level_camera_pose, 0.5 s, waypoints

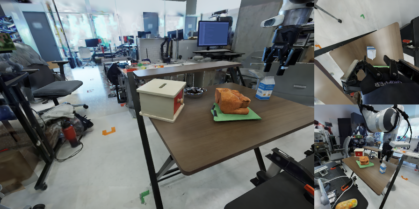R 494 141 550, 1 100 -2, -2 -2 -100, 68. Camera 268, -2 45 89, 100 4 0
R623535387501600498498498400068

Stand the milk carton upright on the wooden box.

R623548389500600500502500400068
